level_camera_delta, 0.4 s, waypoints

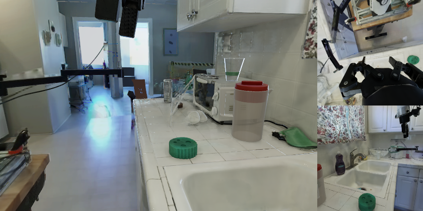R -48 -22 260, -19 98 -10, 6 11 99, 87. Camera 352, 0 26 97, 100 1 0

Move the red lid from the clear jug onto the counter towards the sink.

R563513528501504492500
